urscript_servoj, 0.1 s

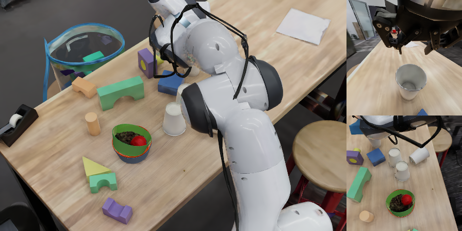R joints -7 37 -15 -79 -31 124 87, 696 -348 126, -1 -59 -81, -100 -1 2, 77. Camera -187 394 1130, 52 -35 -78, -56 -83 0
servoj([-0.1188, 0.6455, -0.2613, -1.3742, -0.5421, 2.1606, 1.5170])
rq_move(34)

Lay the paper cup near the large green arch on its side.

servoj([-0.0846, 0.7245, -0.2974, -1.3193, -0.5989, 2.1692, 1.6006])
rq_move(36)
